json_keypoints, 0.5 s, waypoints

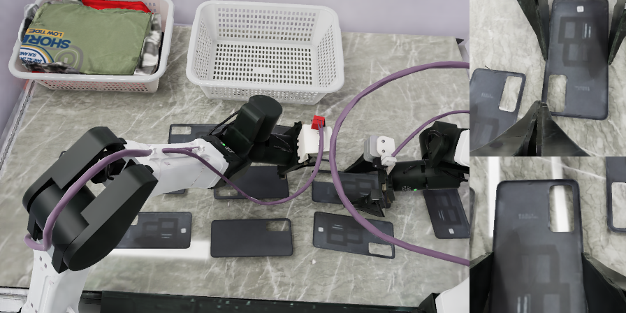R 289 -235 19, 12 88 -46, 99 -12 2, 76. L 324 -154 71, 5 -94 -34, -99 -1 -14, 2. Camera 9 12 702, 46 0 -89, 1 -100 0
{"right": {"points": [274.8, -341.1, 74.3, 241.1, -229.4, 18.5, 336.4, -241.1, 20.2]}, "left": {"points": [317.1, -41.8, 112.1, 312.6, -154.5, 69.5, 334.7, -154.3, 72.7]}}

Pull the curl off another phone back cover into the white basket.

{"right": {"points": [274.9, -341.1, 74.2, 247.9, -230.2, 18.6, 329.8, -240.3, 20.1]}, "left": {"points": [313.9, -41.3, 136.1, 302.7, -155.8, 100.4, 322.4, -156.9, 103.4]}}
